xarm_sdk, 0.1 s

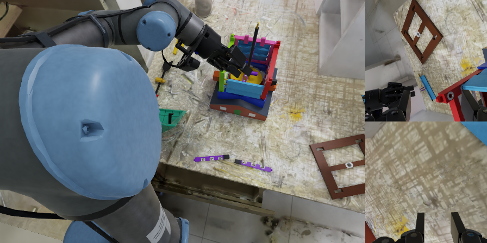R 581 -413 120, 16 45 -88, -53 -71 -46, 26. L 506 6 293, -16 -78 -61, 34 53 -78, 50. Camera 91 7 885, 36 21 -91, 23 -96 -13
right.set_servo_cartesian([581.2, -412.9, 120.1, -152.4, 7.3, -33.1])
right.set_gripper_position(256)
left.set_servo_cartesian([506.0, 6.1, 292.6, -128.0, 10.3, 160.5])
left.set_gripper_position(484)

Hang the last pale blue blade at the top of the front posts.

right.set_servo_cartesian([585.6, -424.8, 116.0, -153.9, 10.3, -36.1])
right.set_gripper_position(252)
left.set_servo_cartesian([504.5, 6.7, 295.3, -125.0, 10.5, 159.7])
left.set_gripper_position(493)
